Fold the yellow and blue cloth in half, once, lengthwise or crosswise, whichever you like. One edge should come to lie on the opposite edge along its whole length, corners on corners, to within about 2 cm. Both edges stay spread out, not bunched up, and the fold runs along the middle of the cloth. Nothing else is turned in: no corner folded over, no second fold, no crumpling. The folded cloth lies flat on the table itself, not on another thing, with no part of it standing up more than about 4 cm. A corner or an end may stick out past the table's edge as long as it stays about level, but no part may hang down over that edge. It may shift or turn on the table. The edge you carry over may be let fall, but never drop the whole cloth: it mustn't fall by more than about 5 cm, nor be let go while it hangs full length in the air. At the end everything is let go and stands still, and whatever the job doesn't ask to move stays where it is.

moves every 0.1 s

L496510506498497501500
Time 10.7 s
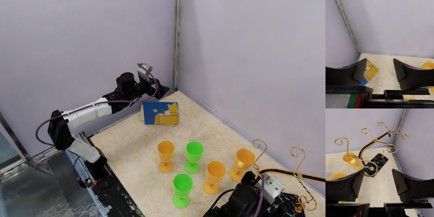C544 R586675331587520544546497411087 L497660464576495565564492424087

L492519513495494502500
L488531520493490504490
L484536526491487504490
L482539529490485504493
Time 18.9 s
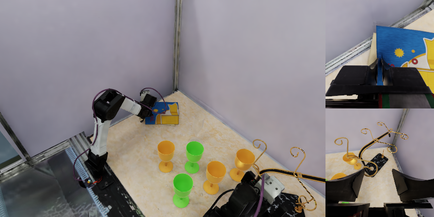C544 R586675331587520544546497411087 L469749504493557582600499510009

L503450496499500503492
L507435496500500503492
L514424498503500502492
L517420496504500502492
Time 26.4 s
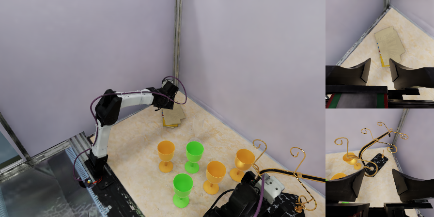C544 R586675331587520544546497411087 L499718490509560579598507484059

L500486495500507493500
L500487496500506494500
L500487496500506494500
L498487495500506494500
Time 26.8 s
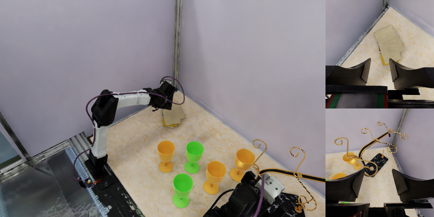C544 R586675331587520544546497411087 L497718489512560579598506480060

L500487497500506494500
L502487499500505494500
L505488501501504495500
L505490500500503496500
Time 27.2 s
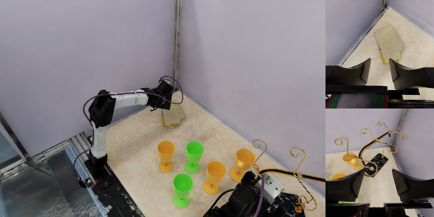C544 R586675331587520544546497411087 L496717488514560579598505479060

L505491500500503496500
L505491500500503496500
L504491500500503496500
L503491501501502496500
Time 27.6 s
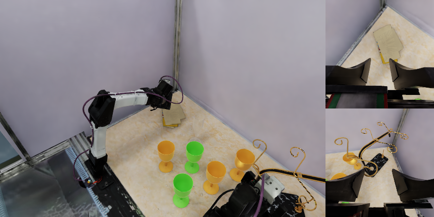C544 R586675331587520544546497411087 L497716488517561578597503477060

L502493501501501497500
L501496501
hold
L500503500
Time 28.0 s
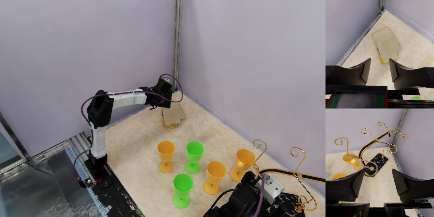C544 R586675331587520544546497411087 L497714488519559578597500476060

L500503500
L500503500
L500503500
L500503500
L500503500
L500503500
L500503500
L500503500
L500503500
L500503500
L500503500
L499503500
L500503500
L499503500
L499502500
L500502500
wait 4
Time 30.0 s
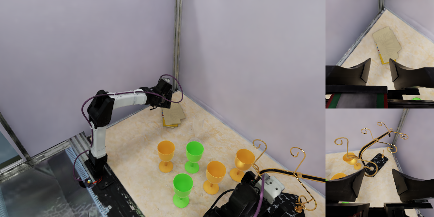C544 R586675331587520544546497411087 L497714488519560578597501476060

hold
hold
hold
hold
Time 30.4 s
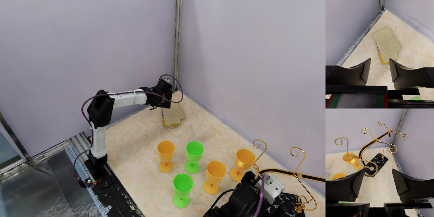C544 R586675331587520544546497411087 L497714488519560578597501476060

done
